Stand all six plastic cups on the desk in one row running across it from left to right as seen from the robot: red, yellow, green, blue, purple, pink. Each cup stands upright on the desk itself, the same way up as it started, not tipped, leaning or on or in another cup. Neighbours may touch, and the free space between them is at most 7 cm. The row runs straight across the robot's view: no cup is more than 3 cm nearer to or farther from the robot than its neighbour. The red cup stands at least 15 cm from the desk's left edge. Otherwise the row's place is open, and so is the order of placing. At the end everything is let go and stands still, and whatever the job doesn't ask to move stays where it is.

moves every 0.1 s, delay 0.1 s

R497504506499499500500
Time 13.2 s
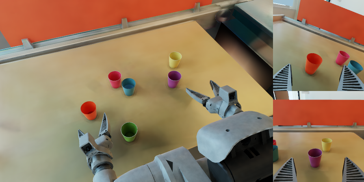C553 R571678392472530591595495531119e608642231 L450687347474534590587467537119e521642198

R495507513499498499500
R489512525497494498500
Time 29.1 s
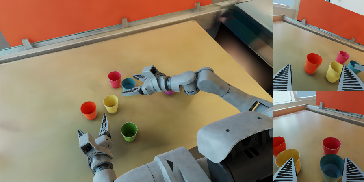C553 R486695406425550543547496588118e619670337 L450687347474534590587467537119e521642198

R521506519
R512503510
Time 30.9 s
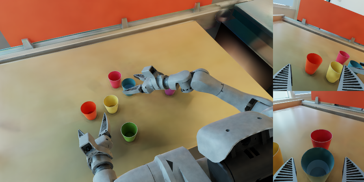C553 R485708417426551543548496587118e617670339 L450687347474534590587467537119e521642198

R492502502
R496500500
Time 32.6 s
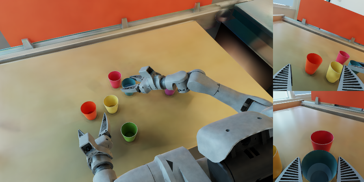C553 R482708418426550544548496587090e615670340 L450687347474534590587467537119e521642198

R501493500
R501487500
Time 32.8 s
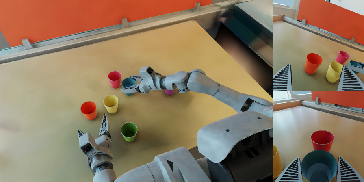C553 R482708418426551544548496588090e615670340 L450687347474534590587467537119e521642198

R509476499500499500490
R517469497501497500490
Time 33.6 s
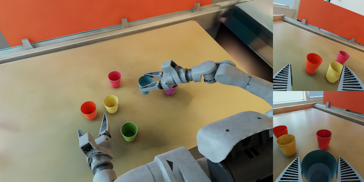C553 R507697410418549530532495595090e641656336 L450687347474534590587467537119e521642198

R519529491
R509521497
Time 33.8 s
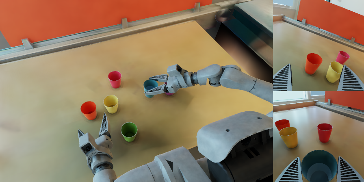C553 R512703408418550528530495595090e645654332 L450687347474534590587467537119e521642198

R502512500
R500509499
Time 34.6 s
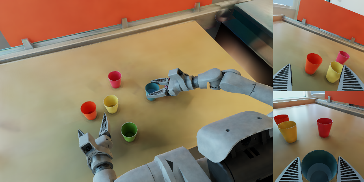C553 R514708408418550528530495595091e646655330 L450687347474534590587467537119e521642198

R499500500500500500527
R499499500500500500505
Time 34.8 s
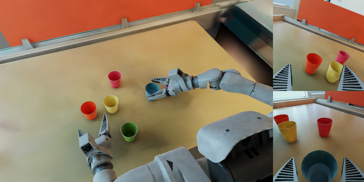C553 R514708408418550528530495595116e646655330 L450687347474534590587467537119e521642198

R499492501
R498485501
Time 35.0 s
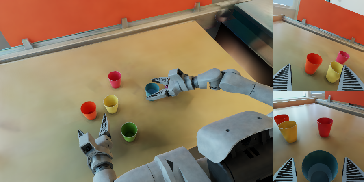C553 R514708407418551528530496595118e646655330 L450687347474534590587467537119e521642198

R488475508501501500500
R478470513501502500500
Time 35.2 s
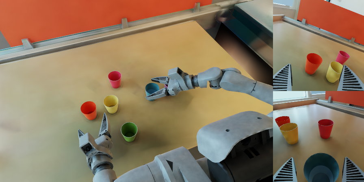C553 R513705408418551528530496595118e645655332 L450687347474534590587467537119e521642198

R460473519501506500500
R447479523501511500500
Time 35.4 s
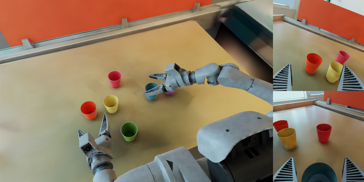C553 R508701411420551530533496594118e640657336 L450687347474534590587467537119e521642198

R438484524501513502500
R436488524501513502500
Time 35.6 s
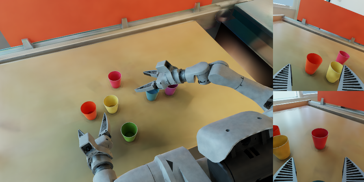C553 R498699416423552538541495591118e629663340 L450687347474534590587467537119e521642198

R444493522500511501500
R451492521500509501500e435514504
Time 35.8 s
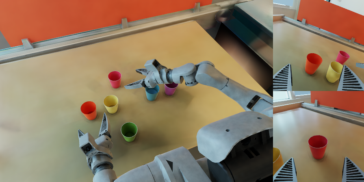C553 R486698420426551544549495587118e616669342 L450687347474534590587467537119e521642198

R464494517501506501500e453508501
R472497508500504501500
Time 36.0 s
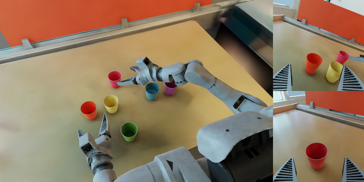C553 R477697424429551549554495584118e604671343 L450687347474534590587467537119e521642198

R487498506
R496498503
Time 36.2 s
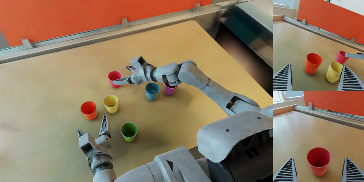C553 R473697425430550550556496583118e599672343 L450687347474534590587467537119e521642198

R502500503
R502501503
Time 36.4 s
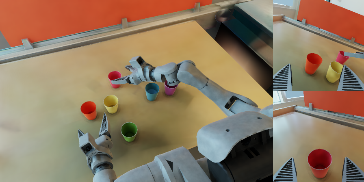C553 R472696425430550550556496583118e597672343 L450687347474534590587467537119e521642198

R501500502
hold
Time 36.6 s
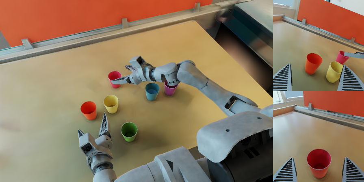C553 R472696426430550551557496582118e597672343 L450687347474534590587467537119e521642198

hold
hold
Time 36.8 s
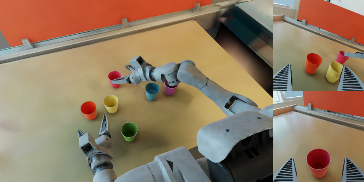C553 R472697426430550551557496582118e597672343 L450687347474534590587467537119e521642198

R496505503
R493509505
R485514508
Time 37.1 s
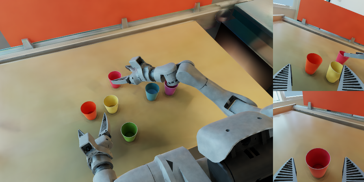C553 R472698427431551551557495582118e597672343 L450687347474534590587467537119e521642198

R480519512
R480518512
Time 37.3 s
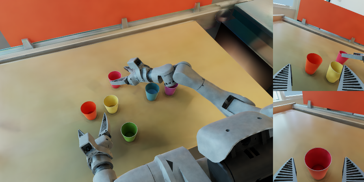C553 R469702428431551551557495582118e595671344 L450687347474534590587467537119e521642198

R483514511
R487509507
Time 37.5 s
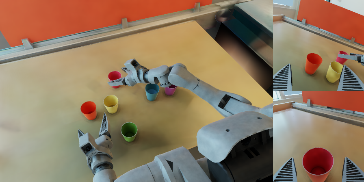C553 R465706431431551551557495582118e592671344 L450687347474534590587467537119e521642198

R490506505
R494502503
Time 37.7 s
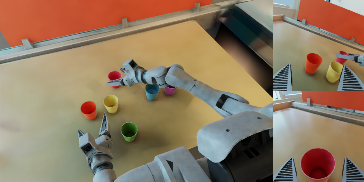C553 R463709432431551551557495582118e590671344 L450687347474534590587467537119e521642198

R497499501
R498498500
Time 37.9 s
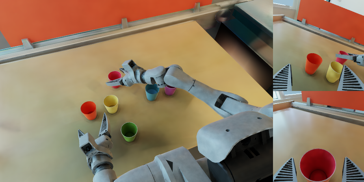C553 R463709433431551551557495582118e590670345 L450687347474534590587467537119e521642198

R498498499
R498498499
R499499499
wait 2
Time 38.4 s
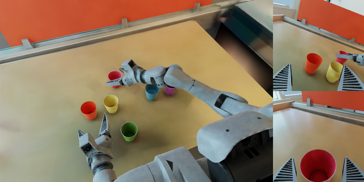C553 R462709433430551551557495582118e590670345 L450687347474534590587467537119e521642198

hold
hold
R500500500500500500460
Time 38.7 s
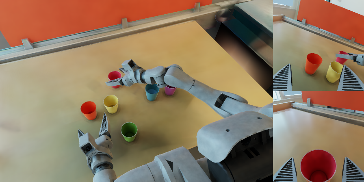C553 R462709433430550551557496582118e590670345 L450687347474534590587467537119e521642198

R500500500500500500460
R500499500500500500460
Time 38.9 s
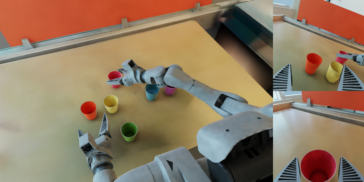C553 R462709433430550551557496582094e590670345 L450687347474534590587467537119e521642198

R500499500500500500460
R500500500500500500460
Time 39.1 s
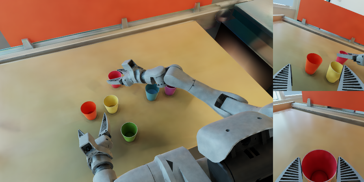C553 R462708433430550551557496582089e590670345 L450687347474534590587467537119e521642198

R500500500500500500460
R501492500
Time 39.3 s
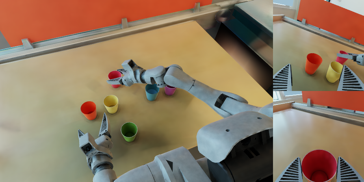C553 R462708432430550551557496582089e590670345 L450687347474534590587467537119e521642198

R501484500
R508469506
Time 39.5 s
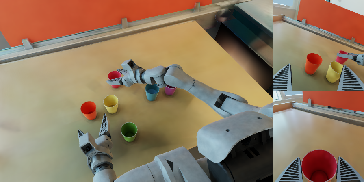C553 R462707432430551550556495583089e590670345 L450687347474534590587467537119e521642198

R514459509
R532459518
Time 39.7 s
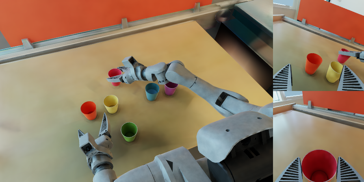C553 R464701432430551550556496583089e590669347 L450687347474534590587467537119e521642198

R547465523
R558478529501502499490
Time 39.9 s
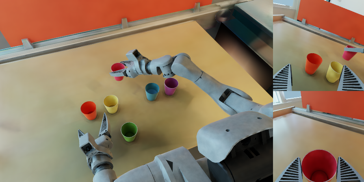C553 R470693436430550550556496583089e594667350 L450687347474534590587467537119e521642198

R561489529e537493504
R565499526499502499490
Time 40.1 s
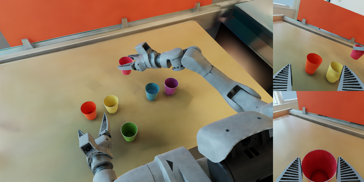C553 R481687442430549552557495582089e601665352 L450687347474534590587467537119e521642198

R568505524
R568504516500502499490
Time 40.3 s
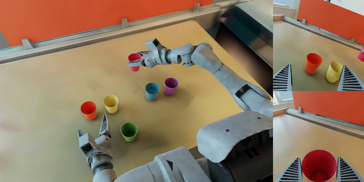C553 R494687447431550552558496581089e609664352 L450687347474534590587467537119e521642198

R569503511
R568506499499502500490
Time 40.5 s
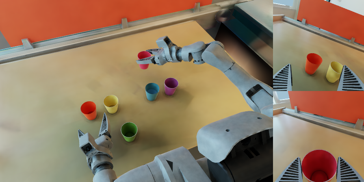C553 R508687451431550553559495581089e618662350 L450687347474534590587467537119e521642198

R570506493
R567509481499501499490
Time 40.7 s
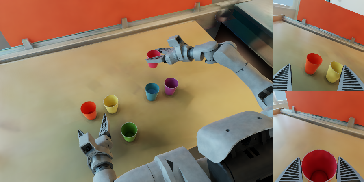C553 R521686451432549554560495580089e628660345 L450687347474534590587467537119e521642198

R565510474499502498490e545492456
R561515466e540493449
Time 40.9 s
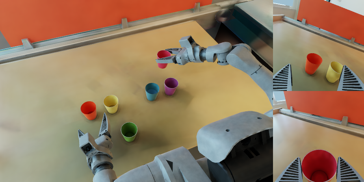C553 R535684449433548556561495579089e638657338 L450687347474534590587467537119e521642198

R559521461
R557530461497500499490
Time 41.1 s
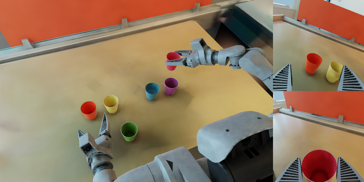C553 R547684444433548557562494578089e646656329 L450687347474534590587467537119e521642198

R555538460497501499490
R542547468497501499490
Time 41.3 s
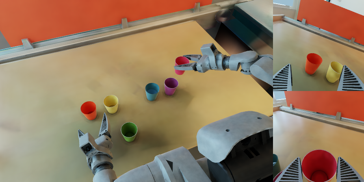C553 R559688437434549557562494578089e651654318 L450687347474534590587467537119e521642198

R529551476
R517539488
